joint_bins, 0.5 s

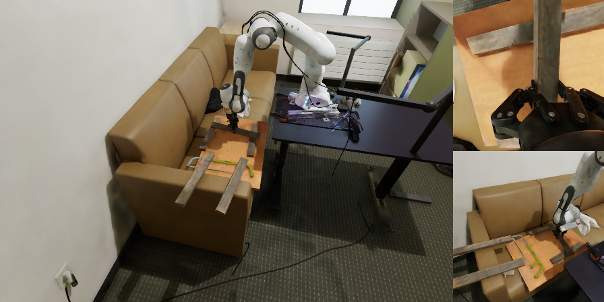R joints 15 62 -4 -117 15 167 4, 431 59 109, -20 -4 -98, 13 99 -7, 48. Camera 151 1418 1197, 18 -71 -68, -97 -25 0

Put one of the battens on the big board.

128 135 129 134 128 129 128 94
